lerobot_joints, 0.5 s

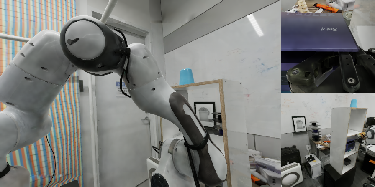R joints -38 38 14 -119 145 137 5, 657 -200 -124, 92 4 -38, 5 -100 0, 5. Camera 139 -447 254, 57 82 4, 82 -57 -6
{"j1.pos": -37.8, "j2.pos": 38.4, "j3.pos": 14.3, "j4.pos": -118.8, "j5.pos": 145.5, "j6.pos": 136.9, "j7.pos": 5.0, "grip.pos": 6}

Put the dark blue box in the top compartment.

{"j1.pos": -40.5, "j2.pos": 30.3, "j3.pos": 14.2, "j4.pos": -128.6, "j5.pos": 143.7, "j6.pos": 134.4, "j7.pos": 6.2, "grip.pos": 0}
